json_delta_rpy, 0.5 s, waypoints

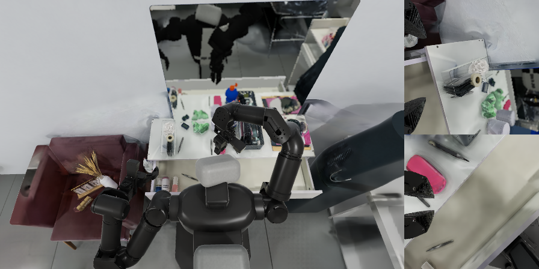R 349 -46 104, -4 4 -100, -69 72 5, 20. L 269 341 139, 78 -19 -59, -27 -96 -5, 92. Camera -185 39 1220, 50 1 -86, -1 -100 -2

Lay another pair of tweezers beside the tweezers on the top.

{"right": {"position": {"x": 21.1, "y": -16.2, "z": 8.2}, "rotation": {"roll": -1.8, "pitch": -2.1, "yaw": -14.0}}}
